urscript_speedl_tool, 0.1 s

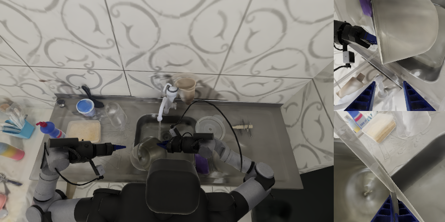R -27 1006 337, -90 38 21, 40 53 75, 4. L -198 869 268, 73 65 24, -68 72 12, 40. Camera 1128, 2 88 48, 100 -2 0

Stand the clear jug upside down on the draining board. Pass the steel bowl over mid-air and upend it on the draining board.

speedl(in_tool([0.004, -0.003, 0.012, 0.03, -0.01, 0.01]), a=5) # right
rq_move(255) # right
speedl(in_tool([0.020, -0.014, -0.001, 0.07, 0.09, -0.10]), a=5) # left
rq_move(156) # left
